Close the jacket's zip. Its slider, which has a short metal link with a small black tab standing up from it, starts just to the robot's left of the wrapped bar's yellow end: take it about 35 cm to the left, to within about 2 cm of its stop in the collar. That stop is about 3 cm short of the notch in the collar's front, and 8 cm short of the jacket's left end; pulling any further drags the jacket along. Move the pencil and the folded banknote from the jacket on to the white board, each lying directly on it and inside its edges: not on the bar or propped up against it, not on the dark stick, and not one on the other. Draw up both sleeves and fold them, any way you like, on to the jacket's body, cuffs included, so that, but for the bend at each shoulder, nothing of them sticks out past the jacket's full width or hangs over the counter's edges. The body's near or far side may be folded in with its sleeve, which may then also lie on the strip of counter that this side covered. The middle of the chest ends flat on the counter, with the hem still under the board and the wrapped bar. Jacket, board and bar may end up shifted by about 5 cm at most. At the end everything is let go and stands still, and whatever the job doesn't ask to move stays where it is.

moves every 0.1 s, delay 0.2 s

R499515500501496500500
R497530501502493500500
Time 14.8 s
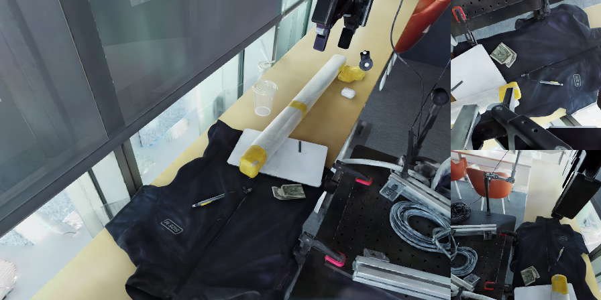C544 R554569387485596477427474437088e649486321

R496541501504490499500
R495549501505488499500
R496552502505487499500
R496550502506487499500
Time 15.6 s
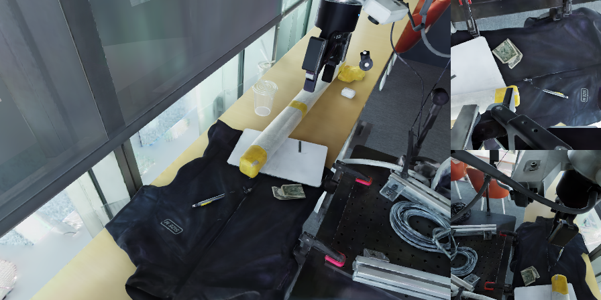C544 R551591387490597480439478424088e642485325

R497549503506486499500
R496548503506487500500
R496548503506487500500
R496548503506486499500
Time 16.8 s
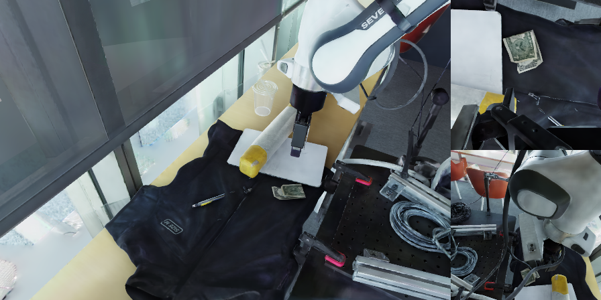C544 R548634388497599490471490405088e618490339

R495548503505486500500
R494545504505487500500
R494534504504490500500
R493528504503491500500
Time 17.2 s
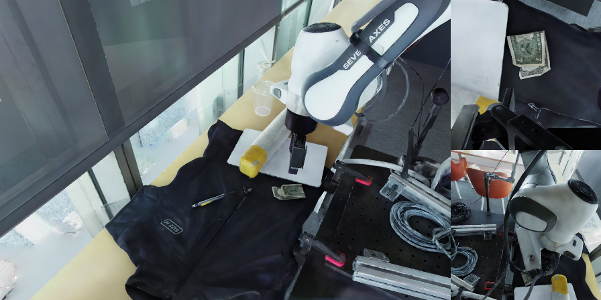C544 R548646388499600494482494402088e610495343

R492523505503492500500
R492521505503493500500
R493519504503493500500
R494517504502494500500
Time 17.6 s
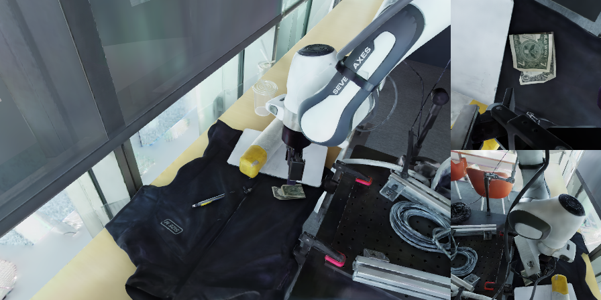C544 R547657388500600497491497401088e602500347

R494514504502494501500
R494512504502495501500
R495510504502495501500
R495510503502496501500
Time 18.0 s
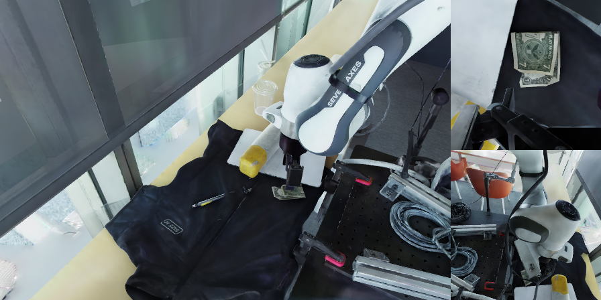C544 R547662388501600498495498400088e598503349

R495509503502496500500
R495507503501496500500
R495504503501497501500
R496502503
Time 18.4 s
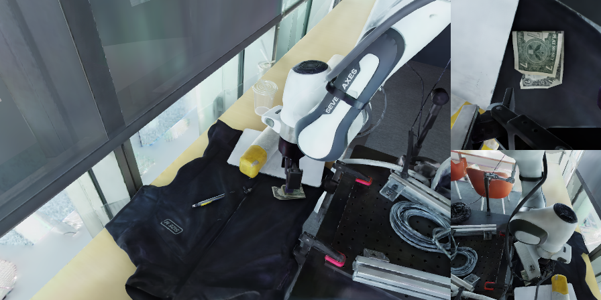C544 R546664388501600499497499400088e596505350

R496500503
R497500503
R497500502
R498500502
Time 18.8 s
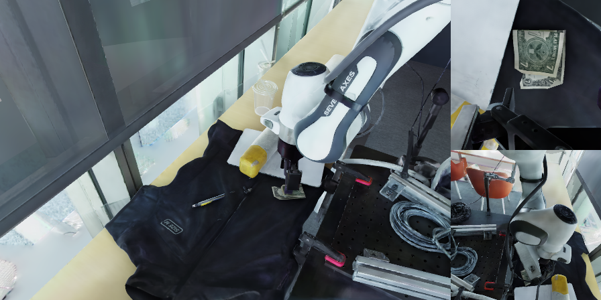C544 R546665389501600499498499400088e595505350

R499500502
hold
hold
hold
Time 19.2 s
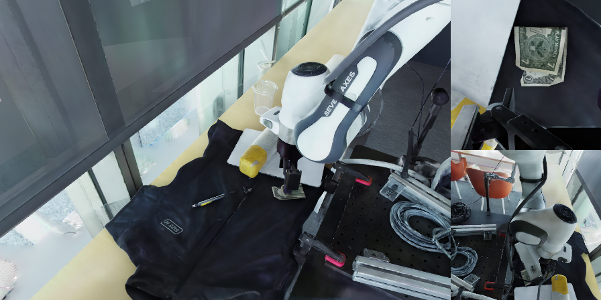C544 R545665389500600500500500400088e595505350

hold
hold
hold
R498515502
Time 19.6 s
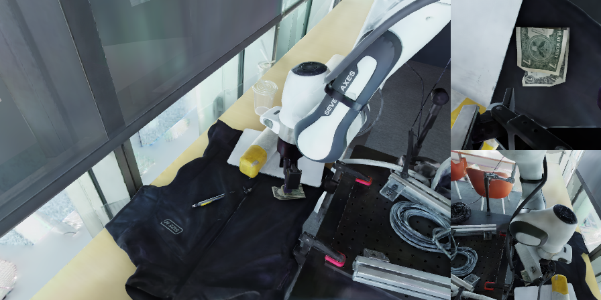C544 R545665389500600500500500400088e596505351

R496528504500501499500
R495537506
R495535506500502499500
R495533505
R496527504
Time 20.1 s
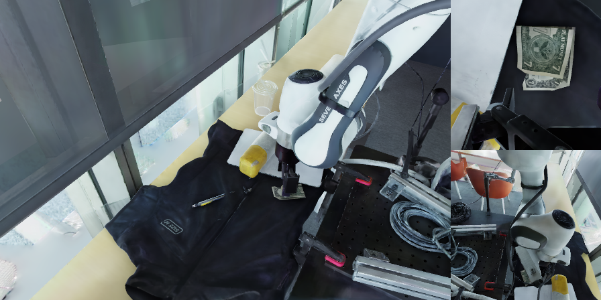C544 R545671390500600500500500400088e592510353

R496522503
R497515502
R497512501
R498510501
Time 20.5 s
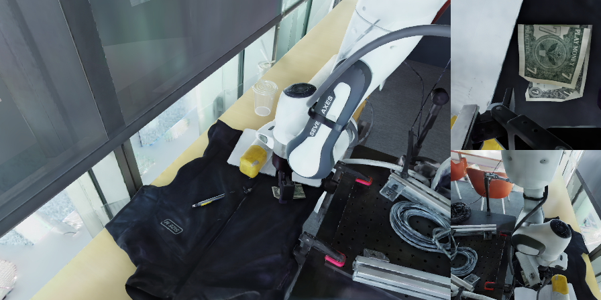C544 R544679391501600500500500400088e587516356

R498510500
R499510500
R499510500
R500510500
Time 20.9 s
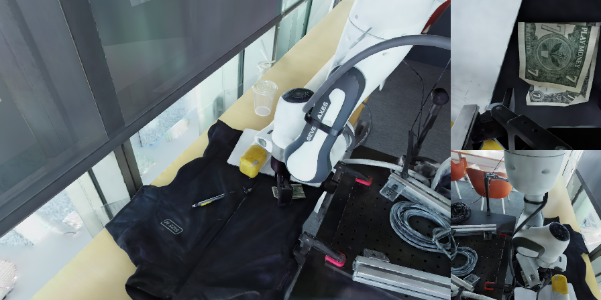C544 R544682391501600500500500400088e586519358

R500507501500502501460
R500504501500502501460
R500502500500502500460
R500500500500502500460
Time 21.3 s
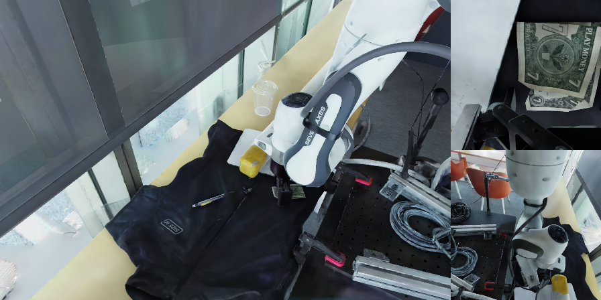C544 R544685391500600500499500400081e585521359

R501502499500502499460
R503503499500502499460
R503503499500502499460
R503503499500502499460
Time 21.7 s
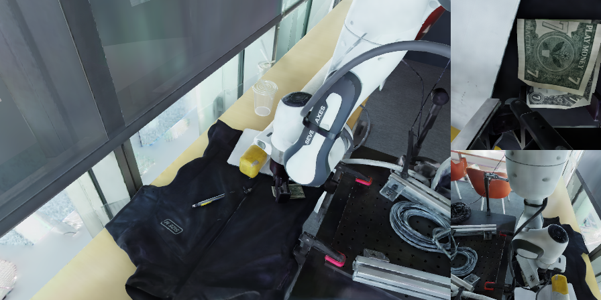C544 R543684391499600500499500400061e585521359

R503503499
R503503499
R503503499
R503503499
R503503499
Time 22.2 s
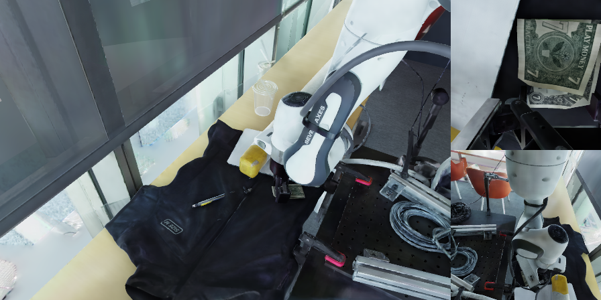C544 R543684391499600500498500400061e585521359

R503503499
R503503499
R503503499
R503503499
R503503499
R503503499
R503503499
R503503499
R503503499
R503503499
R503503499
R503503499
R503484502
R504466506500502499490
R507464518500510499490
R509464527499516500490
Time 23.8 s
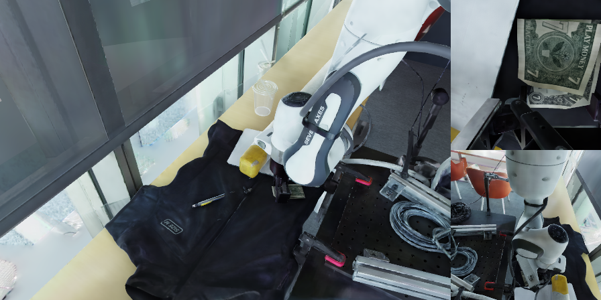C544 R543684391499600500498500400061e585521359

R511470537499521500490
R512474546500523501490
R512478554500524501490
R511480557501525501490
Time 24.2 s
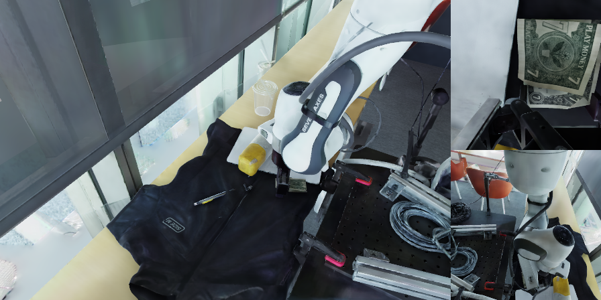C544 R545680397501600500482500402061e587518359

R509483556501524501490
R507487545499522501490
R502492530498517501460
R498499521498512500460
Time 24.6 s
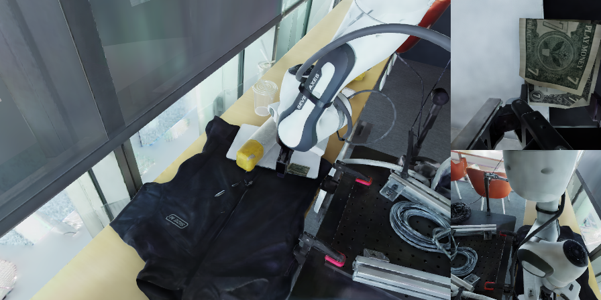C544 R550677413500600502457502410055e589518362

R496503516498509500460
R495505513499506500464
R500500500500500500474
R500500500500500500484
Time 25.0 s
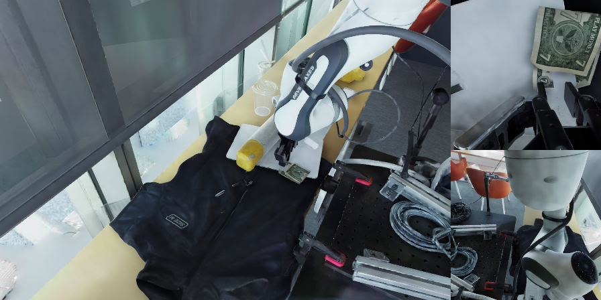C544 R551678420501600501446501416021e589520364

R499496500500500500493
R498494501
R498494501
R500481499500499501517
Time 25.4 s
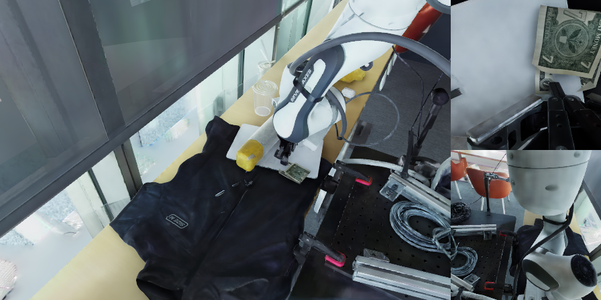C544 R551680421501600501445502417000e588522365

R502468497500499501517
R508461489500503501540
R514457479499506501539
R517462474498507501540
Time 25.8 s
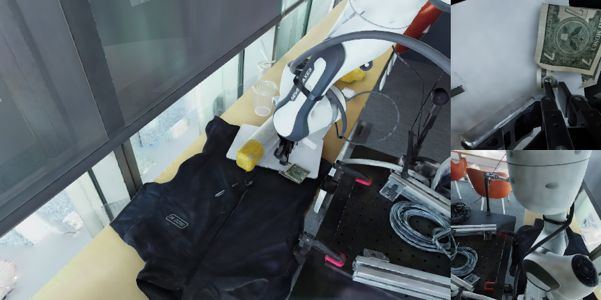C544 R551678421501600502444502417016e589520365

R516468474498506501540
R513474477498504501540
R511478481498503501540
R509481484499503501534
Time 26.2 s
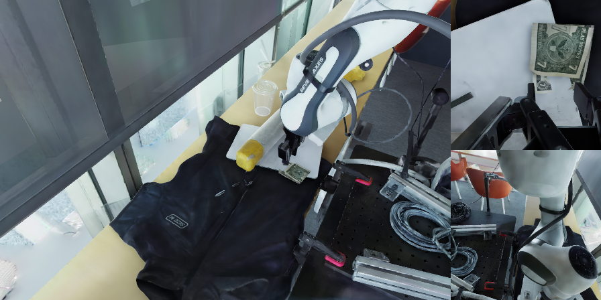C544 R555671417500600502439501421051e592514361

R508482486499503501525
R508482487499503501516
R506483489499502501508
R504484491
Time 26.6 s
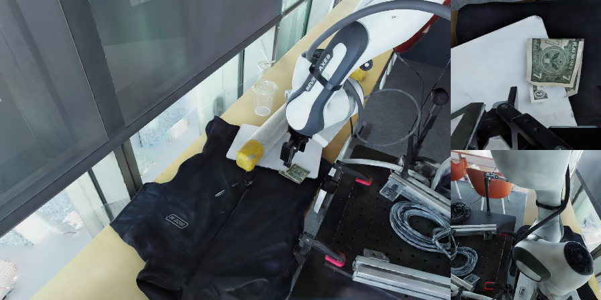C544 R557669414501600500437501423085e594512359

R502485493
R501486493
R501486494
R501487494
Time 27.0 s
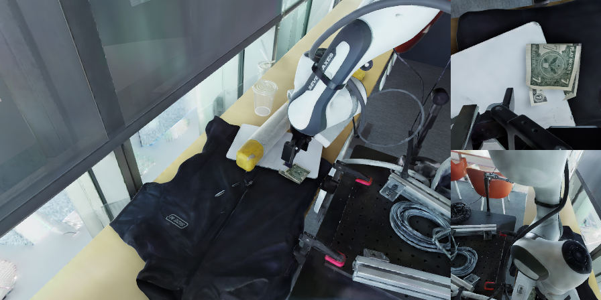C544 R558669413501600500436500423089e595510359

R501490495
R501494497
R501499498
hold
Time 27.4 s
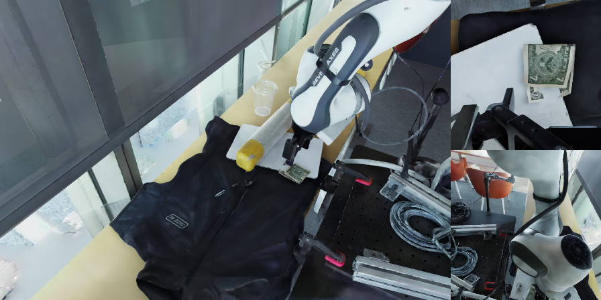C544 R558665412499600500436500423089e597508357

R500503501
R500503502
R499503502
R499503502
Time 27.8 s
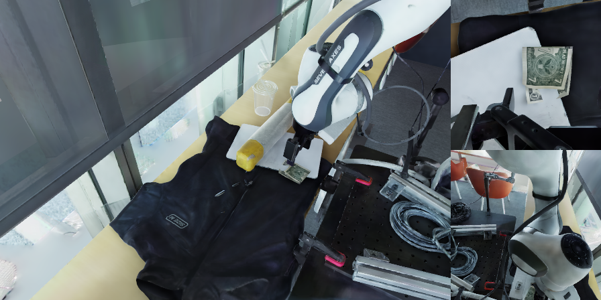C544 R559665411500600500436499424089e597507357

R499503502
R499503502
R499503502
R499503502
R498502502
R498501502
R498501502
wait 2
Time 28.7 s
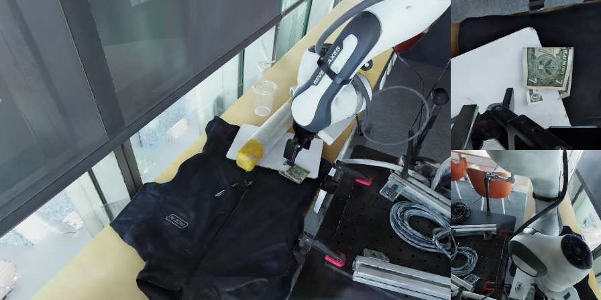C544 R558665412500600500436500424089e597508357

hold
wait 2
R501513500501500500500
R501525500502500499500
R501526500
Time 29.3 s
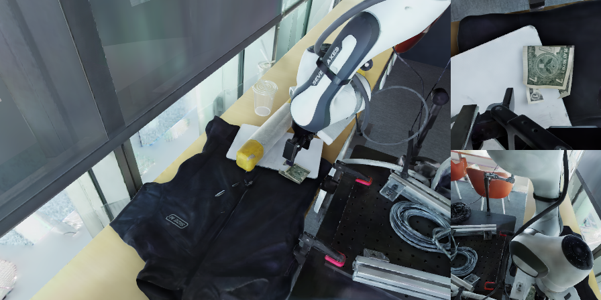C544 R558666412500600500436500424089e596508357

R499529501503500499500
R498528502503501500500
R497525503504501500500
R496518503503501500500
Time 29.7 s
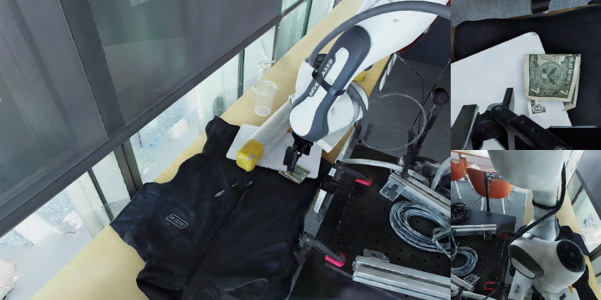C544 R560672411502600500436501423089e593512359

R496516502
R495513502
R495512502
R496508502502501502500
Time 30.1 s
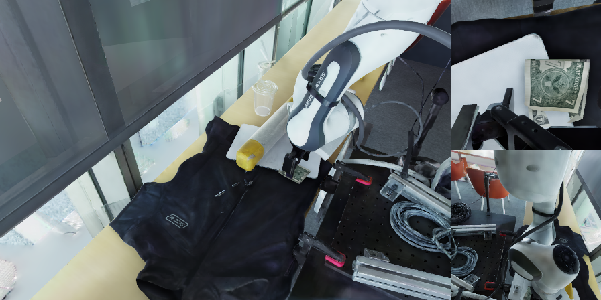C544 R560678411503600501436503423089e590517361

R496508502502501502500
R497509502
R497510502
R498510502
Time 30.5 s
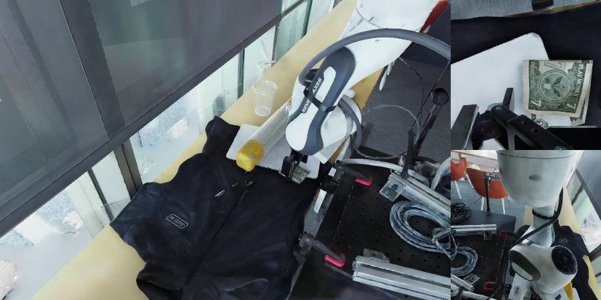C544 R559680411503600501436503423089e589519362

R498507502502501502460
R498505502502501502460
R497502502501501502460
R498500501501501502460
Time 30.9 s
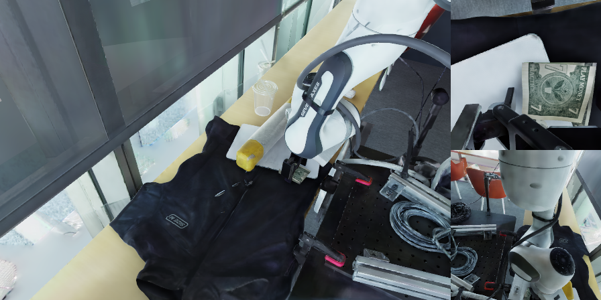C544 R560683411503600502436503424082e588520363

R497502498500500501460
R498502498501500501460
R498502498501500501460
R498502498
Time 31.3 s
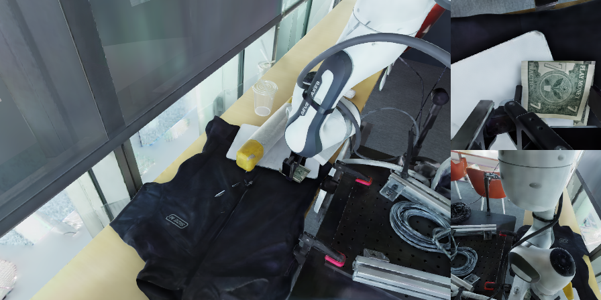C544 R560682412503600502435504424070e588520363

R498502498
R498502498
R498502498
R498502498
R499502497
R500503497
R500502497
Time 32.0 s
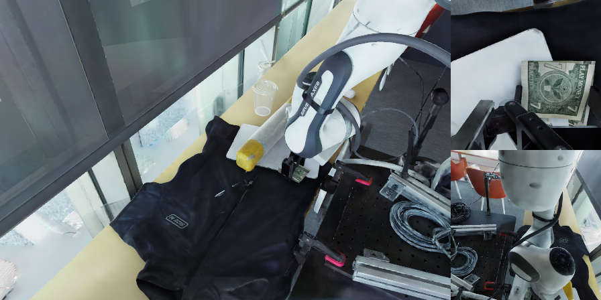C544 R559682412502600503435504424070e588520363

R500502498
R500502498
R501502498
R501502498
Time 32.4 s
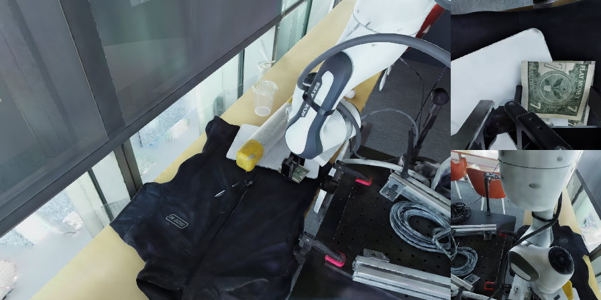C544 R559682412502600504435504424070e588520363

R501502498
R501502498
R501502498
R501502498
R501502498
R501497498
R500491499
R500486499
R500480499
R500480499
R501481499
R503482500
R505483500
R505485500
R504489500
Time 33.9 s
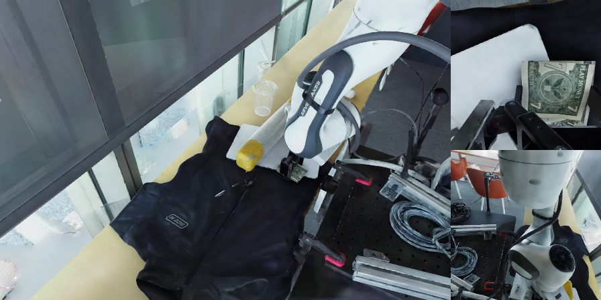C544 R557681412501600504435504424070e588519362

R503494500
R502498500
R501502500
R500503501
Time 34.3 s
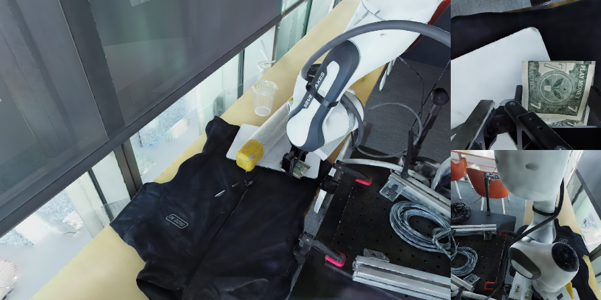C544 R559677412501600503435503424070e590516360

R499503502
R499503502
R499503502
R499503502
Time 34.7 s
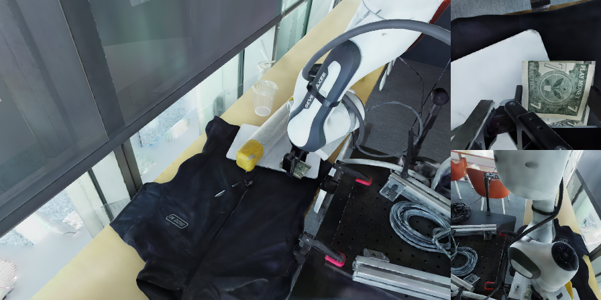C544 R559676412502600503435503424070e590516360

R499503502
R499503502
R499503502
R499502502
R498502503
R498501503
R498501502
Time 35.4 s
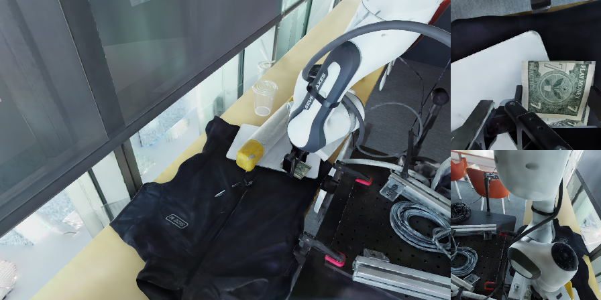C544 R559677412502600503435504424070e590516360

hold
hold
hold
hold
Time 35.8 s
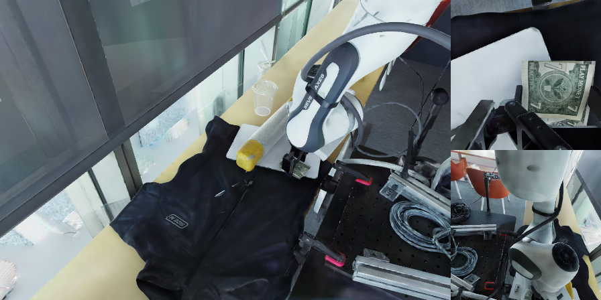C544 R559677412502600503435504424070e590517361

R496499514499496501490
R493498526498493501490
R493499529498492502490
R493502529497491502490
R494505524496491501490
R493507519496492501490
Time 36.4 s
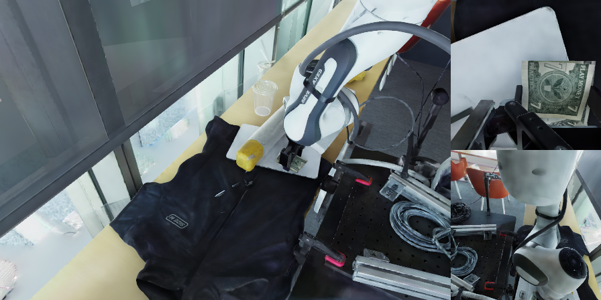C544 R557676419501600504438504422070e590518363

R492507515496493501490
R493506509497494501490
R494507505497495501490
R496509502497496501490
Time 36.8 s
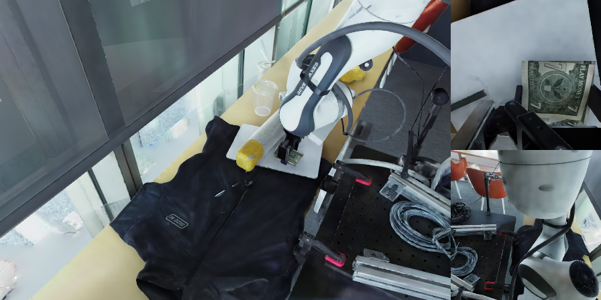C544 R556677426500600503442502418070e591520367

R496510500497497501490
R497510500497497501490
R497510501498497501490
R498508501498497501490
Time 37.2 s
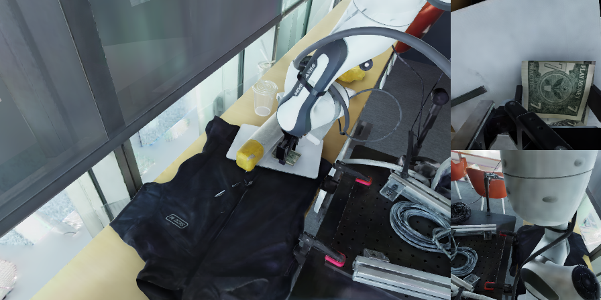C544 R555680427500600502444502417070e591523369

R498506500498497501516
R498503499498497501516
R498502499498498501516
R498502498498498501510
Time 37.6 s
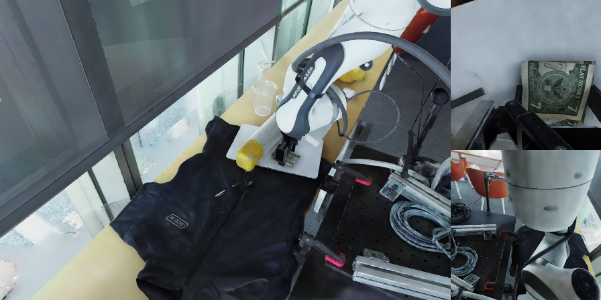C544 R555682428500600502444502417073e590524370

R498501498498498501500
R499500498
hold
hold
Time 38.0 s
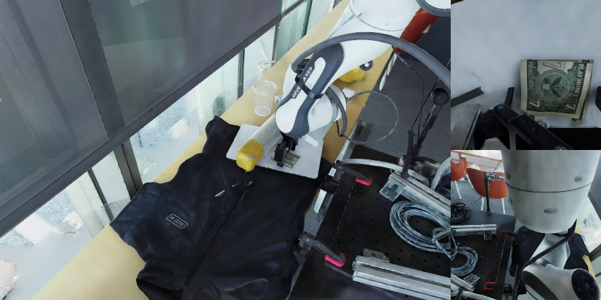C544 R554682427500600501445501417086e590525370

hold
hold
hold
hold
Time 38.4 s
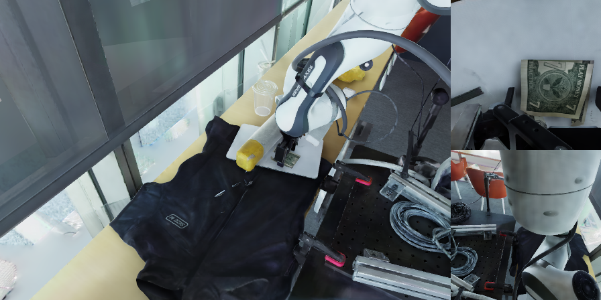C544 R554682427500600500446500416086e591525371

hold
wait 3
R501476497
R502453495
R492440482
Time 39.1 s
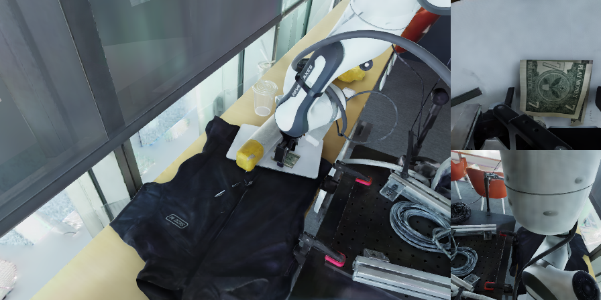C544 R554682427499600500445500416086e591524370

R485434467
R478446457
R476461454
R478474457
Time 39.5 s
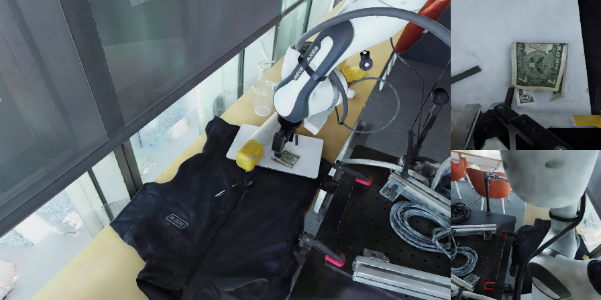C544 R549668424498600499446498416086e594516365

R490485472502501497500
R488490478502496497500
R484492481502490498500
R478494482502483498495
